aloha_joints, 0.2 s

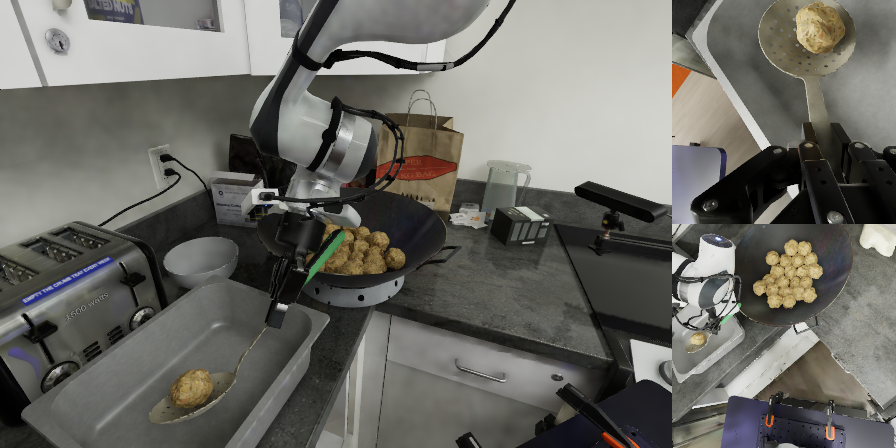R joints 24 24 -7 -120 45 115 84, 433 276 129, -43 51 -74, 86 -1 -51, 18. Camera 47 362 492, 80 -39 -46, -44 -90 1
[0.418, 0.411, -0.128, -2.092, 0.783, 2.008, 1.473, 0.20]

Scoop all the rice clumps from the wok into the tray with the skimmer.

[0.409, 0.479, -0.139, -1.983, 0.749, 1.859, 1.680, 0.00]
